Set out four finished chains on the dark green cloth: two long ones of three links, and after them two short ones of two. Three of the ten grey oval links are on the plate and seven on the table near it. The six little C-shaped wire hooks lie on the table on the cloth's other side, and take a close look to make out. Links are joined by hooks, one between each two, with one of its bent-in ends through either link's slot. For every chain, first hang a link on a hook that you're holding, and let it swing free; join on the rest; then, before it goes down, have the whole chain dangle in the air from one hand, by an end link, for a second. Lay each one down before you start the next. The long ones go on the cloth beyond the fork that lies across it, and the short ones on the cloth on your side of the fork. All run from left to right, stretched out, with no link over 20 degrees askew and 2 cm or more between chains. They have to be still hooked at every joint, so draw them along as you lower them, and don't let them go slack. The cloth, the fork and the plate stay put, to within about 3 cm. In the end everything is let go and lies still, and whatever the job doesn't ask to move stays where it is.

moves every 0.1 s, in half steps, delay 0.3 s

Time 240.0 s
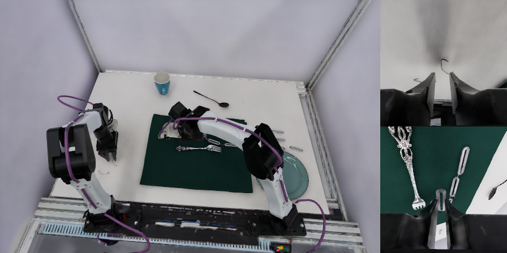C557 R510714379498594535498465594012 L418725357500600498599500511024

R460532523508510506500
R464530521508508506500
R467524520508508506500
R470522520508508506500
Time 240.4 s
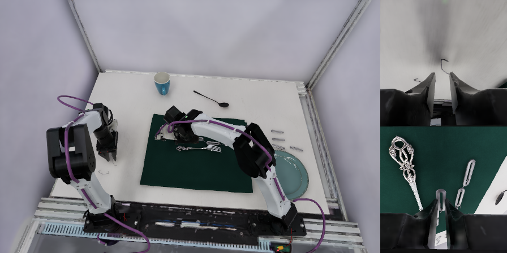C557 R506720379500594535502465594012 L418725357500600498599500511024

R470518520506506505500
R470516520506506505500
R470514520506506505500
R472514517506506502500
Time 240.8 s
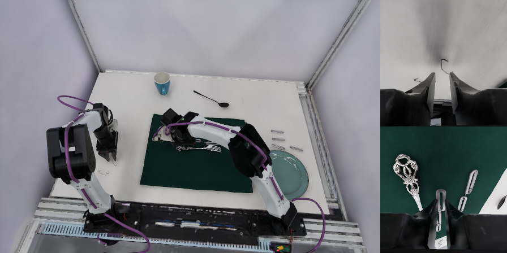C557 R504723380500594535503465594012 L418725357500600498599500511024

R478512516506506502500
R485510514504506501500
R493510510504506501500
R494510511504506501500
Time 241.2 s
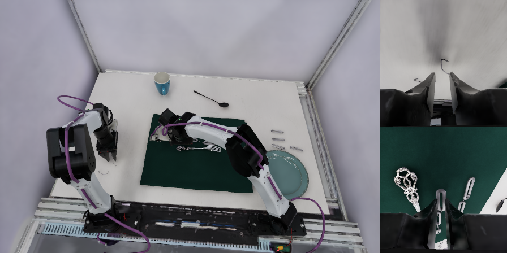C557 R500724381499593536504464593012 L418725357500600498599500511024

R496510509503506500500
R496510509503506500500
R496508509
R498506506
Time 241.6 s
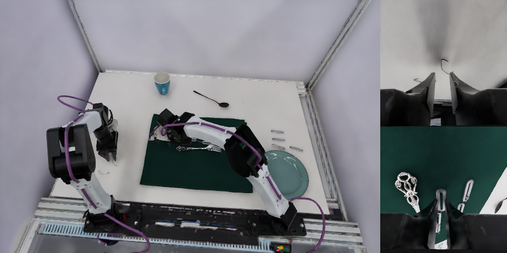C557 R499724381499593537504463593012 L418725357500600498599500511024

R498502503
R498498503
R498498503
hold
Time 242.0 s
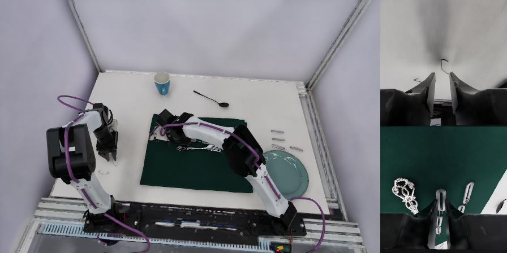C557 R499726382500593538506463593012 L418725357500600498599500511024

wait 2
R497502500
R493504500
R490506500
R488506499
R492506497
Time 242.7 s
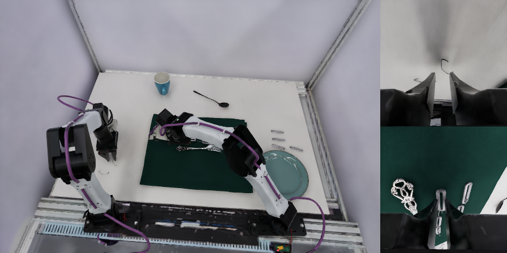C557 R499725382500592538507462592012 L418725357500600498599500511024

R498502496
R504502495
R504500495
R504500495
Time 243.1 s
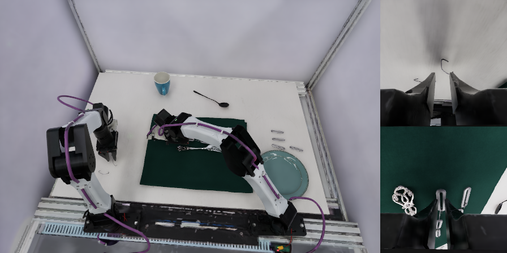C557 R497726383499592538506462592012 L418725357500600498599500511024

R504500495
R502500497
hold
hold
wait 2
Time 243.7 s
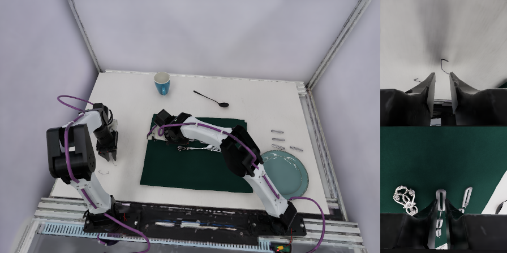C557 R497726382500593538506462592012 L418725357500600498599500511024

hold
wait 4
R500500500500500500514
R500500500500500500507
R500500500500500500505
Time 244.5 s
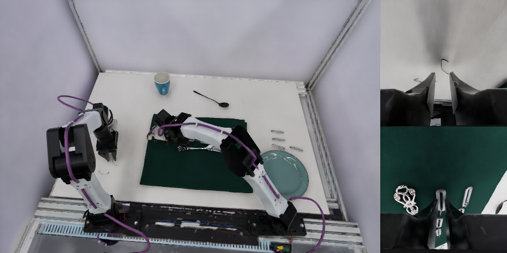C557 R497726382500593538506462592012 L418725357500600498599500511024

hold
hold
hold
hold
